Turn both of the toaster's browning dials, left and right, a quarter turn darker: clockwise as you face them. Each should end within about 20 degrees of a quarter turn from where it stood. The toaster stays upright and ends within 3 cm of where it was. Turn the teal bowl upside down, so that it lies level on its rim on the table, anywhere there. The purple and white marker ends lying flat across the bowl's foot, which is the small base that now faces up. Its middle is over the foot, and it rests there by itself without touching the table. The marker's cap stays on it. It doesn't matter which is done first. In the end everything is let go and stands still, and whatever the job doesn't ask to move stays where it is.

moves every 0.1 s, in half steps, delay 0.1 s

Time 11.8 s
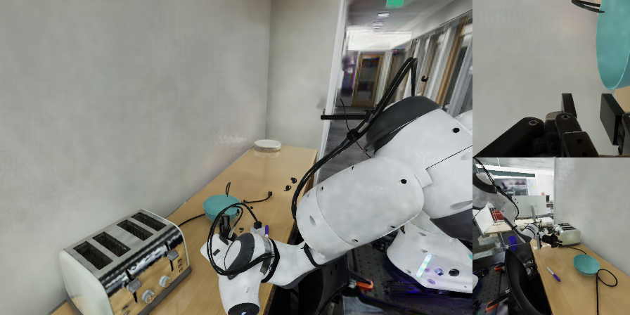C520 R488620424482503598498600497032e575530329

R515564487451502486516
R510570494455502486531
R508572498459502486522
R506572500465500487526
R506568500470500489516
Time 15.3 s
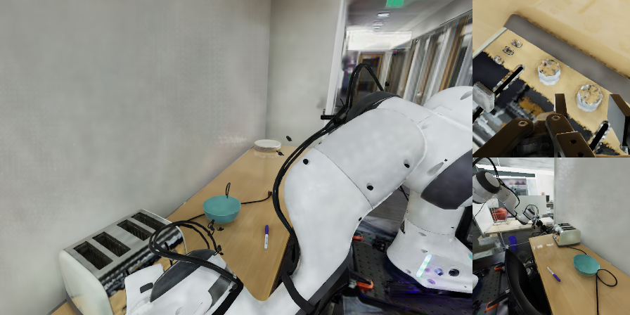C520 R453629353474564572458560432038e570526337

R498536492
R500536490
R500532492
R498522496
R498510498
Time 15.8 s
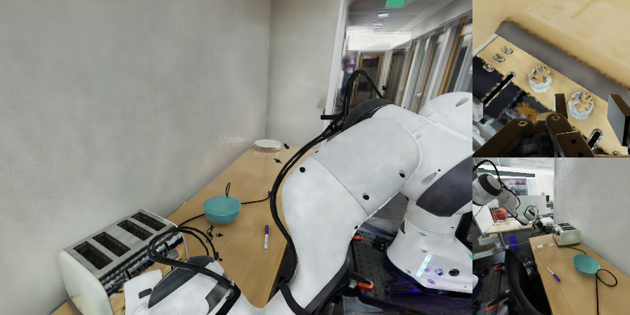C520 R453633352476565572458559431038e569529337

R496500500
R498494502
R500492502
R502494504
R504494502
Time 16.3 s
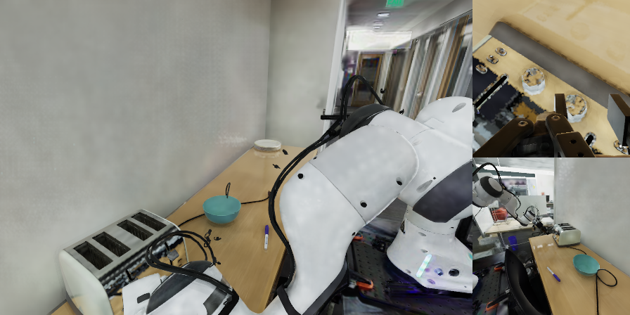C520 R452634351476565572458560431038e568531337

R504496502
R504496502
R504496502
R504496500
R504496500
R504496500
R504498500
R506498500
R506500500
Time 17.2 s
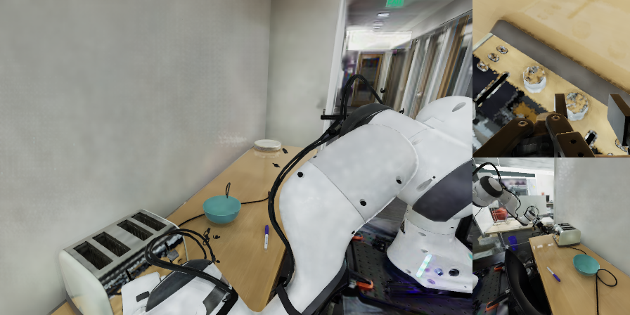C520 R452633352476565572459560431038e568531337

R504500500
hold
hold
hold
hold
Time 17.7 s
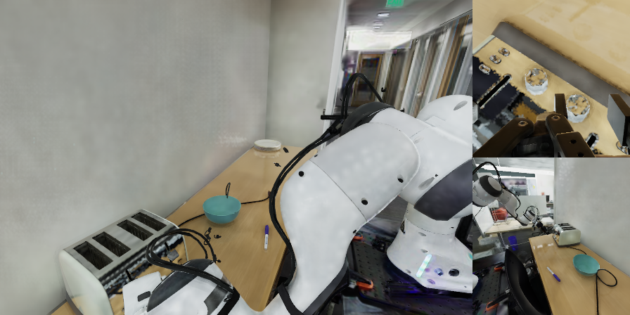C520 R453633352476565572459560431038e568530337

hold
R494506508
R489512514
R479528531
R466542545
R456550552
R448554550
R444548540
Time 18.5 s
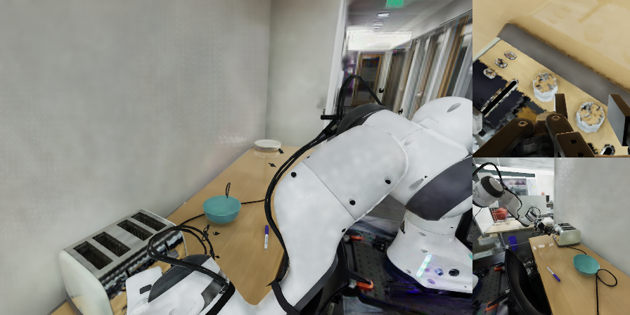C520 R452636359478565573458561432038e567532339

R445540528
R451534514
R456528506
R464524499
R470520497
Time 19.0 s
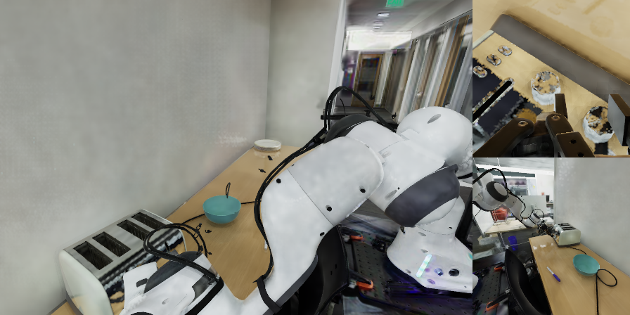C520 R447640365478565572458561432038e563537343

R474518495
R476518495
R478518495500496502494
R480518497500496502494
R480516497500496502495
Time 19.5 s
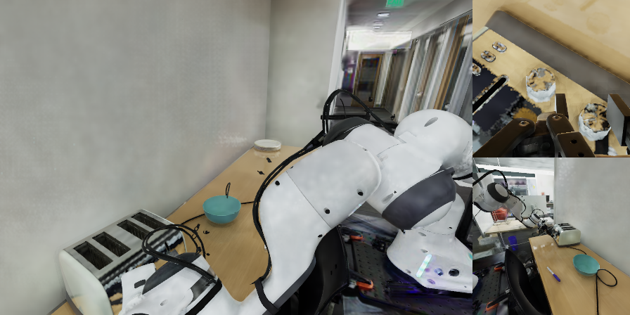C520 R446641364477565572459561432034e563539343

R482510497
R482500499500498502468
R486494497498498502468
R490492496498498502471
R492492498500500502474
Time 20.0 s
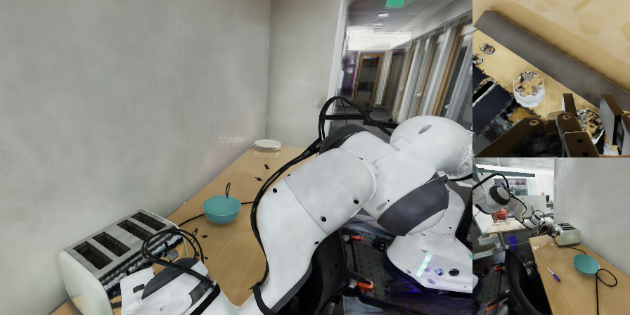C520 R445643364476565572459561432026e562541344

R492492498500500502474
R492492498500500502474
R492492498
R492492498
R492492498
R492492498
R492492498
R492492498
R492492498494500504490
R490492498490500508490
R490492496475502515490
R490492496461504522490
R490492496449506528490
R490492496441506534490
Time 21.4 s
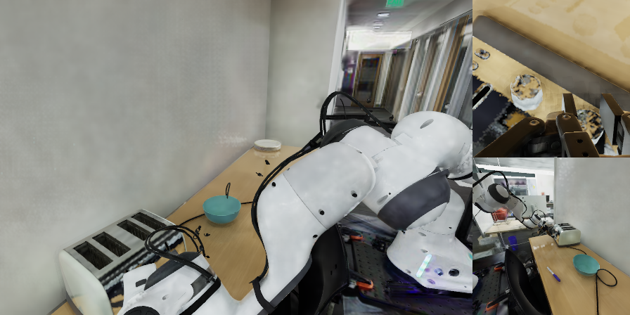C520 R445644364475570567456554428026e562538344

R490492496437506535490
R490490496435504535490
R490490496435504535490
R492488498435504533490
R492488498437504533490
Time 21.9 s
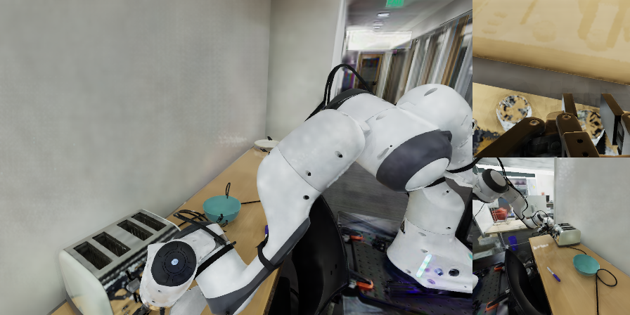C520 R444644363464583542446518418026e563524350

R492488500437504533490
R494486500439504534490
R494486502439504532490
R494486502441504530490
R496486504441504530490
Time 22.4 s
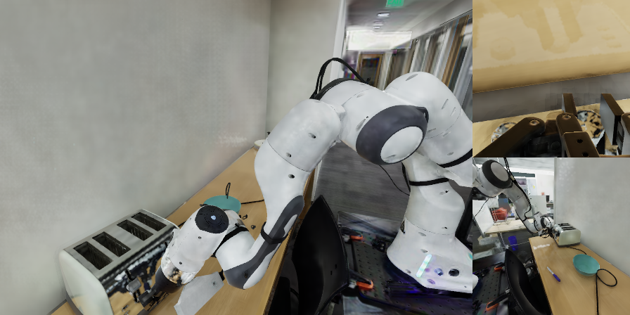C520 R443644362448585510446477419026e560519361

R496486504443504530490
R496486506443502528490
R498486508445502528490
R498486508445502526490
R498486510451502524490
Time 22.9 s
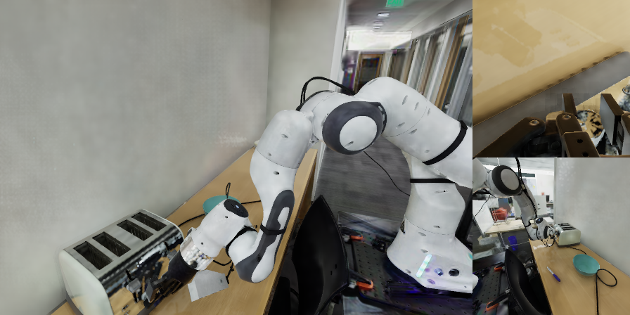C520 R443643361434573482453441434026e556524380

R500488510457502520490e500560642
R500488512467502515490
R500490512476502511490
R500490512484504507490
R501490514490504504490
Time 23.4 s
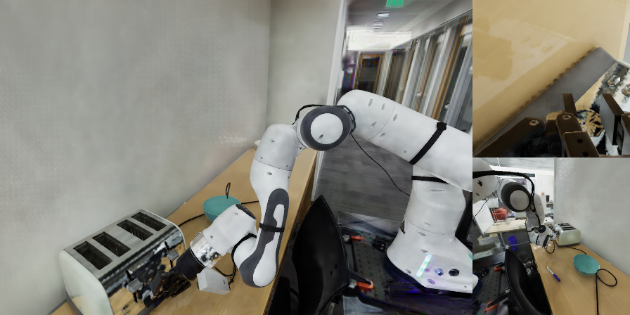C520 R442643360426559467462423449026e555534400

R501490514496504502518
R501492514498504500518
R512490506498504500518
R529492487498500498511
R500500500500500500500
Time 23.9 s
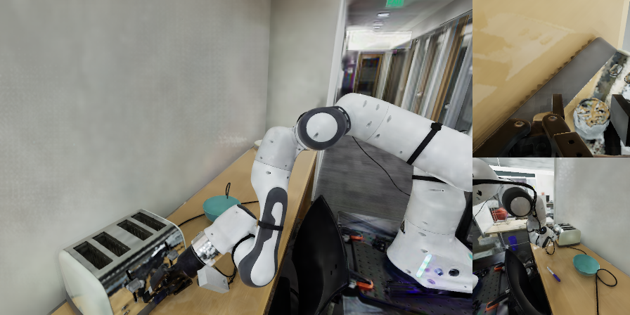C520 R442643363425557467462422451043e556536405

R500500500
hold
hold
R498500496
R498498496e495488476
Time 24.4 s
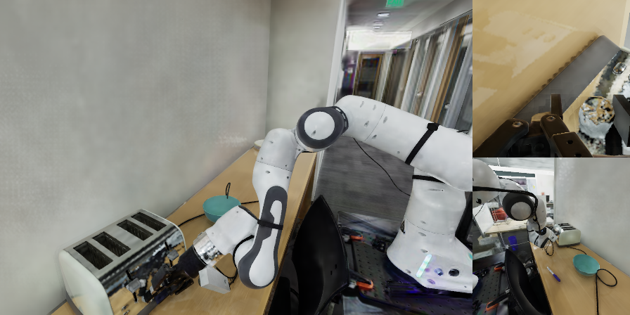C520 R442643363424556467462421451044e556538408

R496498496e493488474
R500496492
R504494488
R515490479
R525486469500498494500
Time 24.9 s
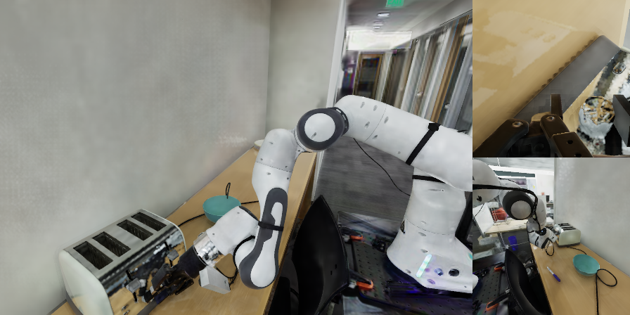C520 R442643363424556467463421451044e556538406

R542482464507494484494
R556476458511490476494
R568474463524482457500
R579476469536476441500
R583474475543474434500
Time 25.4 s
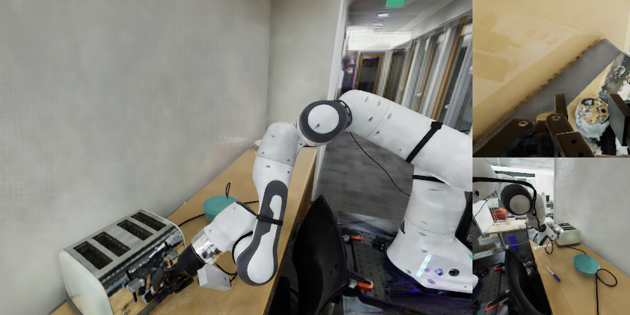C520 R444642363430564469457427446037e557531405

R585470483547474434500
R581472487550478440500
R577478489552480446500e533392377
R567484487558486460500e528418353
R555486482561488470500
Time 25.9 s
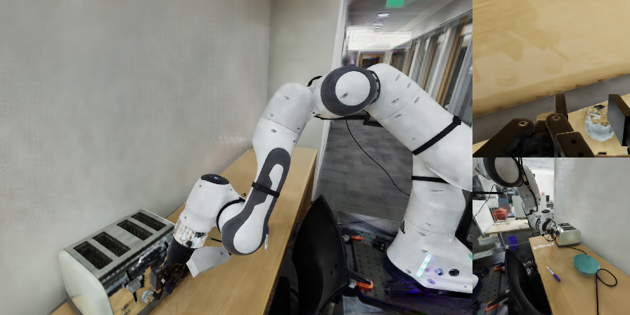C520 R451639365460590485447463424037e561511392

R545486482567490479500
R539488488573492483500
R532486495579494485500
R528484501583494487500
R520486503583494489500
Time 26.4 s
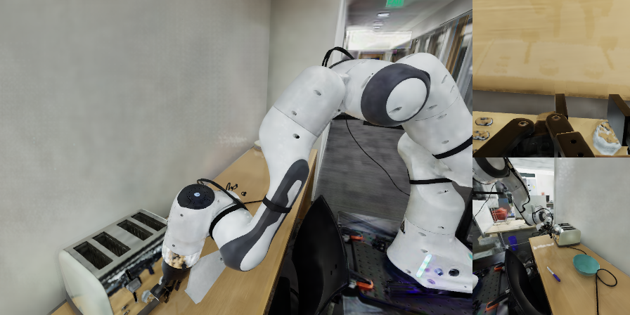C520 R456638364472594522451506413037e565507366

R514492505584492489500
R508496506580492491500
R504498506574492493500
R498498506558494498500
R496496504544496502500
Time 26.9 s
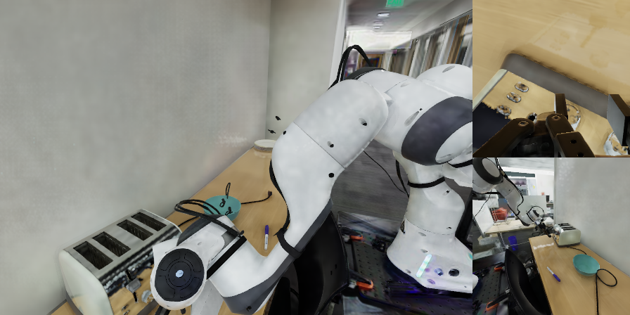C520 R459636365478576561460549423037e568515347

R494494504530498503500
R496490504518500505500
R500488502512502504500
R504486500510502504500
R506486498508502504500
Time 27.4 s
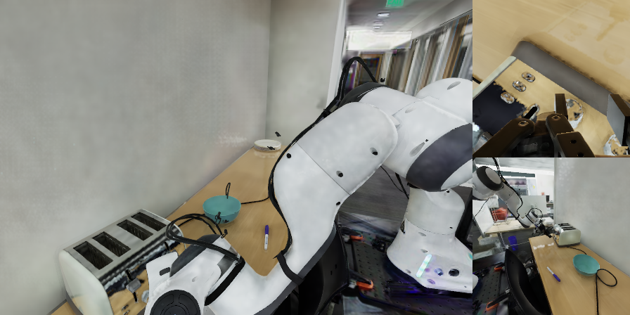C520 R458637366477568569461559429037e568522342

R508488496508502504500
R508492494506502504500
R508494494
R506498496
R504500500
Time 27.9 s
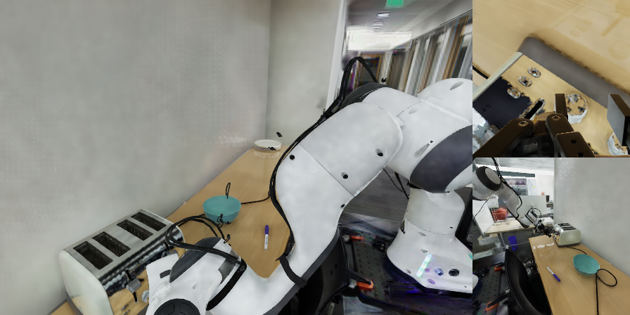C520 R458635365476565572460561432037e568522341

R504500504
R504500506
R504502504
R504502502
hold
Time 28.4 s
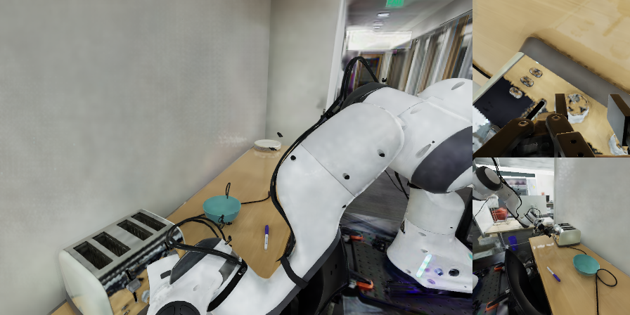C520 R459635366476565572459561432037e568522341

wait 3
R496504504
R492508510
R483518525
R472528537
R466534541
R460534538
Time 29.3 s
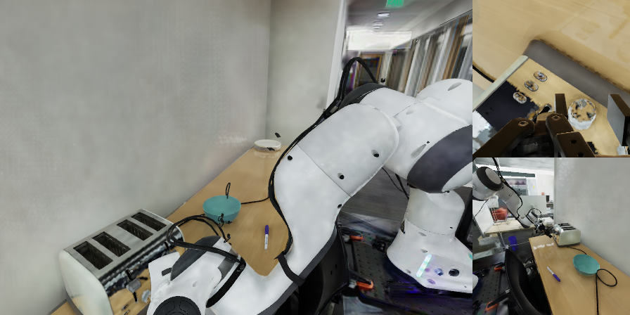C520 R458637369477565573459561432037e567522342

R457530530
R457524522
R459518512
R464516509500494498500
R468512503500494498500
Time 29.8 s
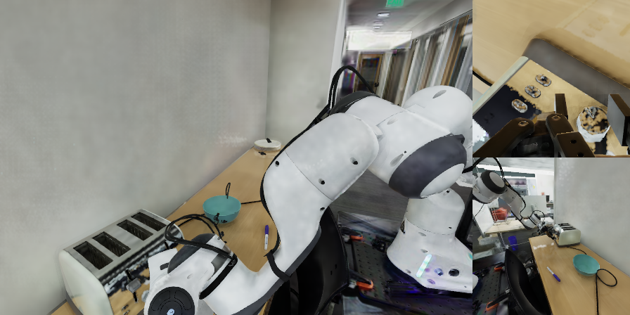C520 R455640376478565573457560433037e564526345

R474510499500494496500
R478510497500494496500
R480508495500494496500
R482508495500494496494
R484508497500494496494
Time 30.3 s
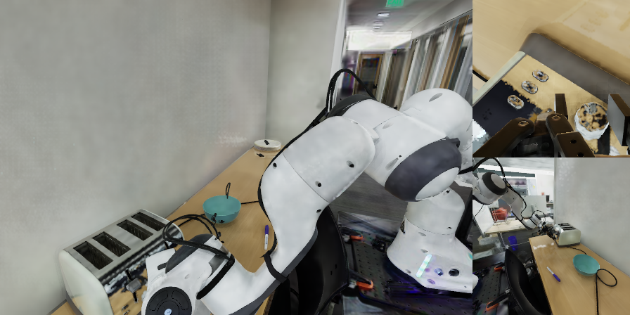C520 R453641376477565573458561433037e564528346

R486508497500496498495
R488506502
R492504502498500500468
R498502500498500500468
R502502496498500500471
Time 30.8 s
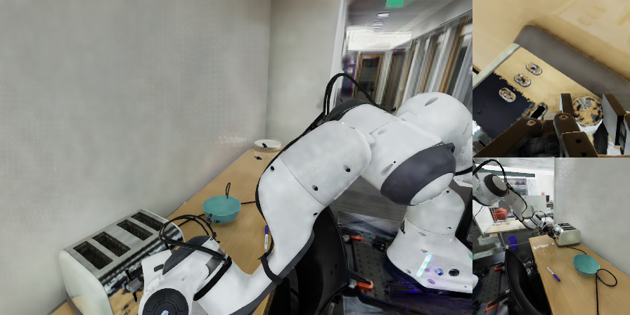C520 R451642376476565572460561432028e563529346

R504498496498500500473
R504498496498500500473
R504498496498500500473
R504498496
R504498496
R504498496
R504498496
R504498496
R504498496
R504498496
R504498496494502502490
R504498496490502504490
R504498496478504511490
R504498496467506517490
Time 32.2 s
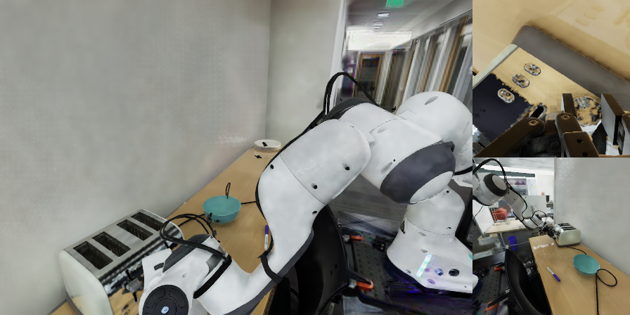C520 R451642376476566571459559430027e563528347

R504498494459508522490
R504498494455508524490
R504498494455508524490
R504498494455508524490
R506498494455510522490
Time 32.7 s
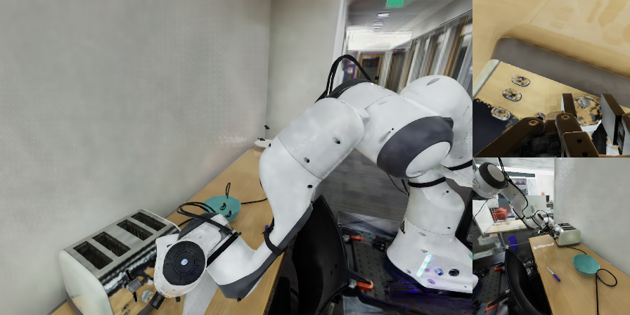C520 R451642376469578554452536420027e564519351

R506498494455510522490
R506498494455510522490
R506498494455510520490
R506498494455508520490
R506498494455508518490
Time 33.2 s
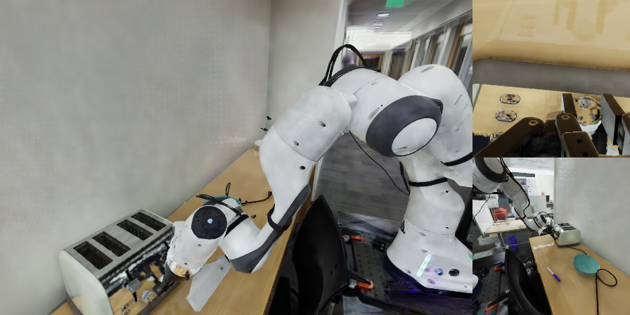C520 R451642375458585532447506415027e563514358

R506498494455508518490
R506498494457508516490
R506498494457508516490
R506498494455508516490
R508498494453506516490
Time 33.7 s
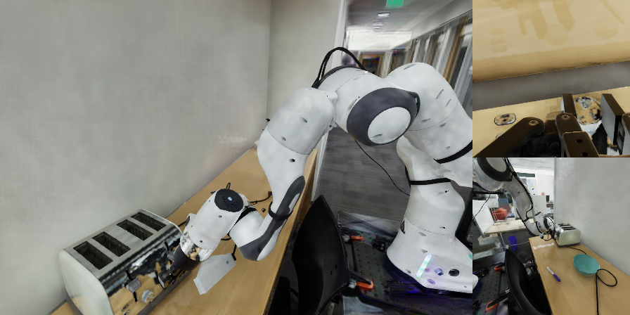C520 R451642375448585509447476419027e561513368

R508498494451506518490
R508498494453504516490
R508498494455502516490
R508498494459500512490
R508498494462500510490e494530598
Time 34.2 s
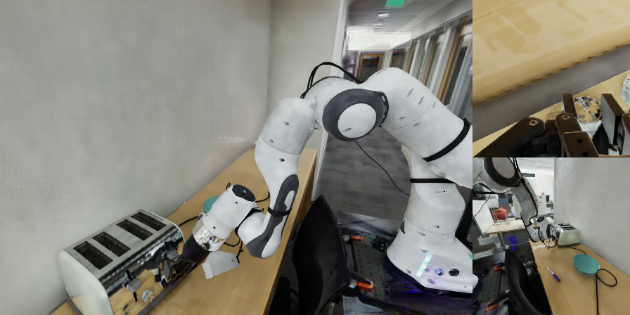C520 R451641375437577487451448430026e558517383

R506498492466500509490e498530594
R506498492470498507490
R504498492474496507490
R504498492476496507490
R504498492476496509490
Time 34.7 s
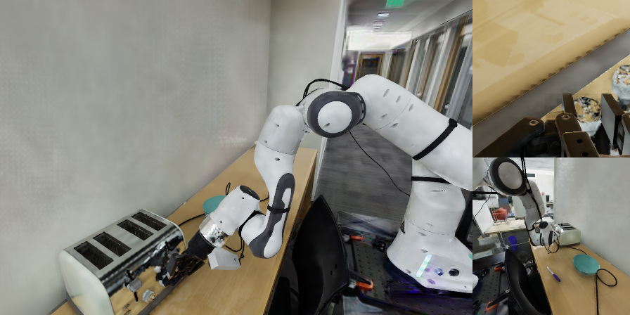C520 R451641375433569473455433441026e558522398

R504498492476496509490e512544589
R504498492476496509490
R504498492478496507490
R504500492482496505490
R504500492486496505490e516534559
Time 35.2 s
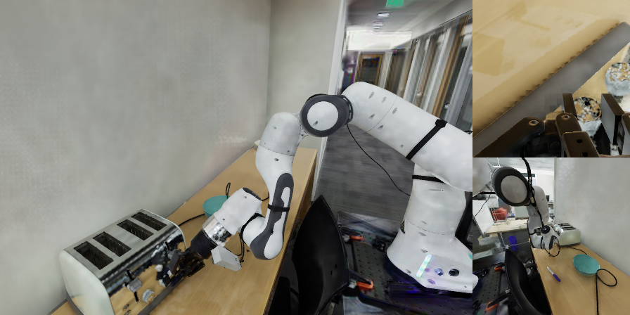C520 R451641375430563465459425448026e559528410

R504500492490496504490e516526551
R504500492494496502490
R504500492
R504500492
R504500492500496498515e513506529
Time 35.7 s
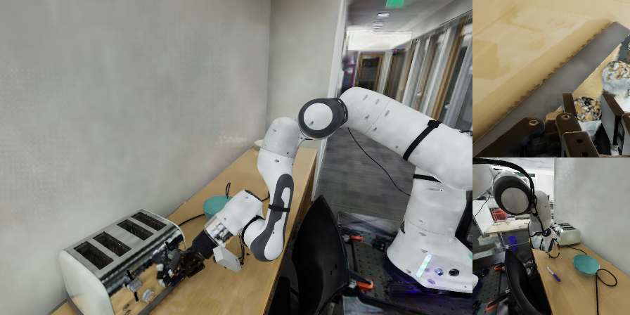C520 R451641375429559462461421452026e561532417

R504500492500498498515e515506533
R519498485500498498515
R531504477500500498508
R553504484517500485500
R568494493533498473500e505376424
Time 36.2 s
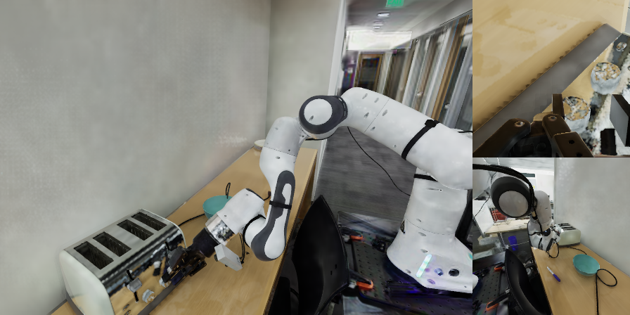C520 R452638373428558461463421452041e563530419

R571478519554498460500e519326385
R572462543568498451500
R575450565574500447500
R581444579574502449500
R602446604550526454500
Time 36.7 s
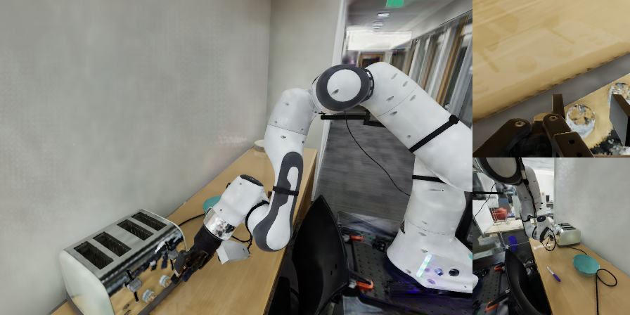C520 R460636374444580480452448429041e565509402

R621456623526550461500
R634474642503572472500
R640490652489582478500
R630496657483588483500
R618496655479590485500
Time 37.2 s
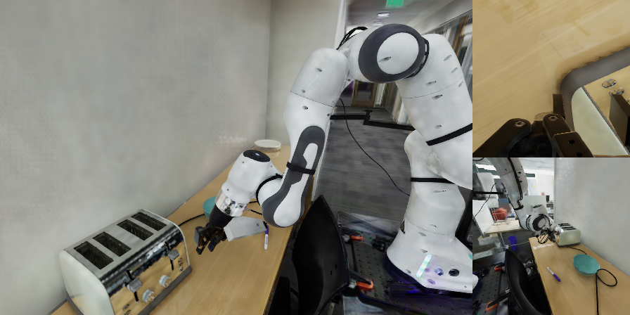C520 R478629396458590505425468442041e576490387

R600492654477590485500
R588488654477590487500
R576486657477590487500
R568486655474590489500
R560488655474590489500
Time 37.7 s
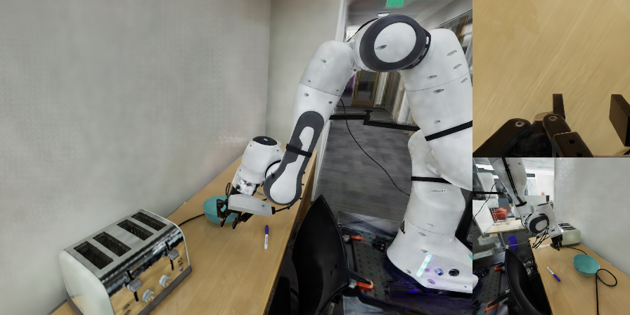C520 R494628426468594513405469492041e583485395

R552490656474590489500e511498532
R542492644476584491500
R533494631478578491500
R520498595482560493500
R511502569486548493500
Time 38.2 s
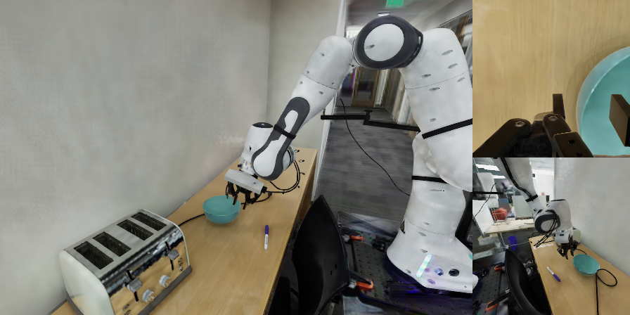C520 R504625454479597513412475541041e586483401

R500508538490532496500
R495514520492520496500
R494516510494514496500
R494514508494512496500
R494512508494510498500
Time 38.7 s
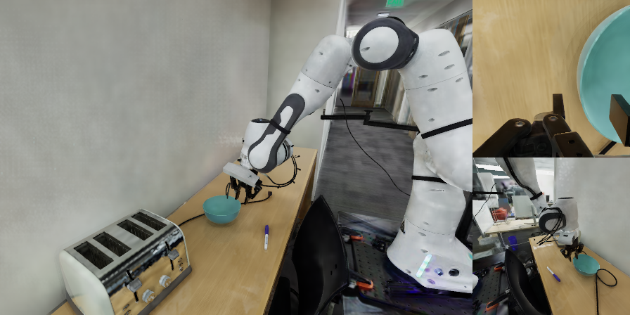C520 R506624459482597513418478552041e586484403

R494510508496510498500
R494508508496508498500
R496508506498506498500
R498504504
hold
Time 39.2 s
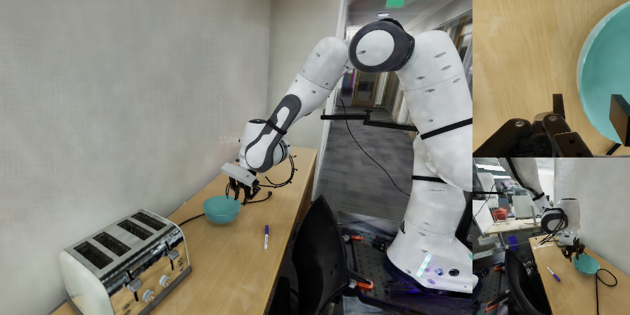C520 R505626460483598511420480556041e585485403

hold
R502498496
R502498496
R502498496
R502498498
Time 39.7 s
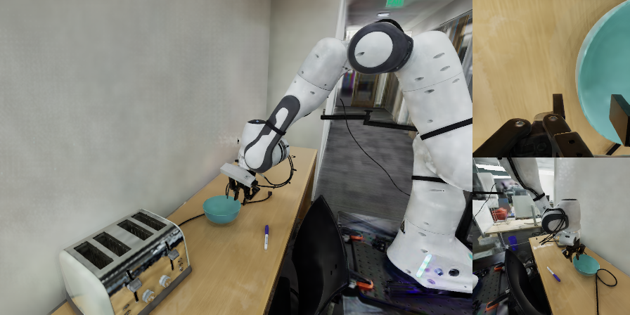C520 R505626461483598511420480557041e584485403

R504498498
R504498498
R504498498
R504498498
R504498498
R504498498
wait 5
R496506500
R494518500
R486544501
R478568501502498502500
R472582505
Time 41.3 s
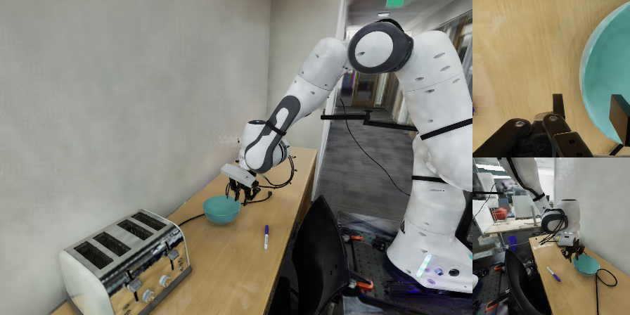C520 R506627460484598511420481557041e584486403

R468588511
R467578517
R469564521
R471544521
R473528517
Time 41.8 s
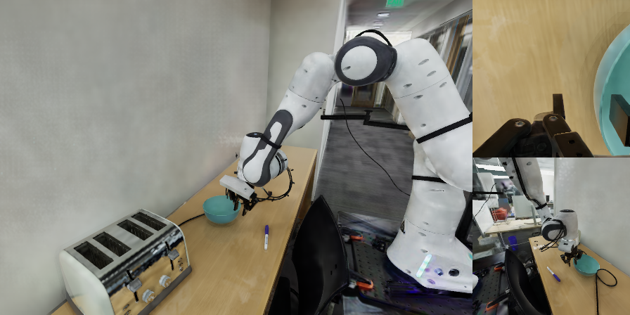C520 R504638459484598511420481557041e578492405

R475520515
R478516511
R482516511502496504460
R482516509502496502460
R486516509502496502462
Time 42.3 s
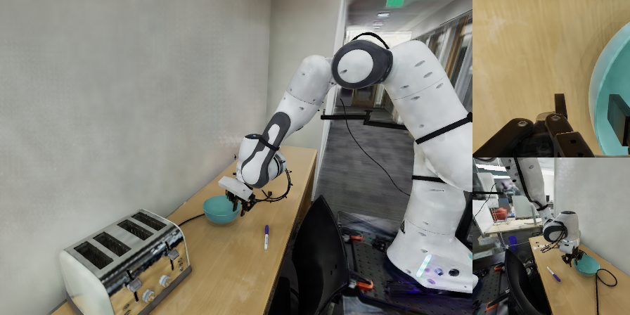C520 R503639460484598512420480557033e577494406

R490514508500498502472
R494508506500498502482
R498502502500498500492
hold
R502498496
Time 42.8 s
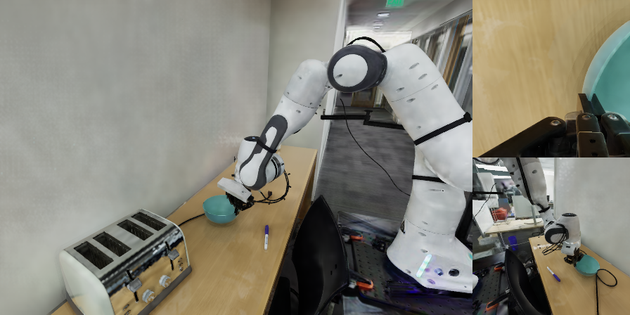C520 R501641462482598512420479556002e575496408

R502498496
R504498496
R504498496
R504500496
R504498496
R504498496
R504500496
R504500496
R504498496
R504500496
R504500498
R504500498
R506488500
R504476500
